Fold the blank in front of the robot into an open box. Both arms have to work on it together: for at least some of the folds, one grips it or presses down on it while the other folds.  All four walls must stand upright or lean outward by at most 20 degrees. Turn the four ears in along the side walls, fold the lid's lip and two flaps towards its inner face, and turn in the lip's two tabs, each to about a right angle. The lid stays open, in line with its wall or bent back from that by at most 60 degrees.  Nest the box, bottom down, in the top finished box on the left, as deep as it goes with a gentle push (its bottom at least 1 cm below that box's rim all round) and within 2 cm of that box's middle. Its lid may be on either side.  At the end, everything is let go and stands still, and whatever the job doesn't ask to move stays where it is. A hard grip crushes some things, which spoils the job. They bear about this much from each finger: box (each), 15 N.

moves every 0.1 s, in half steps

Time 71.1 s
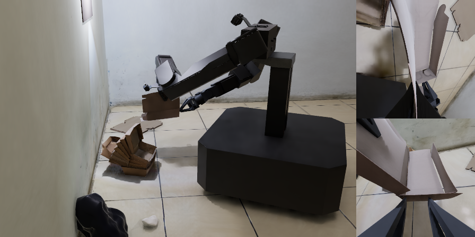C520 R501667732416548477487524596035e602614782 L482647718506595529479473594001e489599637

R486488501
R510476503499498502500
R532466505500496503500
R541470513502496501505
R539484509503496500505
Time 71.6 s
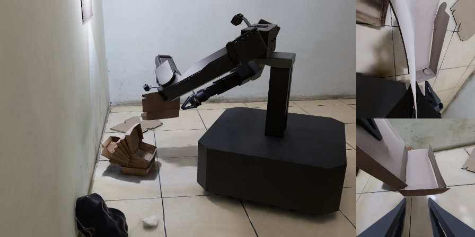C520 R505664735416549477487522597038e605611785 L482647718507595529479473594001e489599637

R542492506510492500511
R549488503516486503509
R554484503522482505513 L500500500501518506500
R555482498525478507509 L500500500503536513500
R552478493524476509513 L486498486500556526500
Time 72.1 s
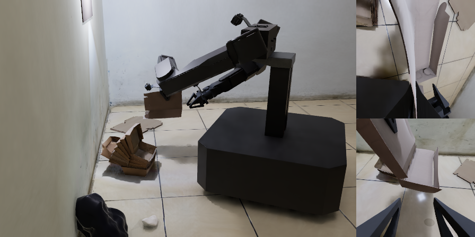C520 R514661739416549477474501597056e611603789 L485647721510594532497468595001e486592637

R552476496525478510510 L481496482500570528500
R551476495525478510514 L485500480499576533500e479432488
R552474490524478509509 L494502485502576530500e490462487
R549472491525478510513 L514508489503576518500
R548468488525478510509 L501512483499576527500
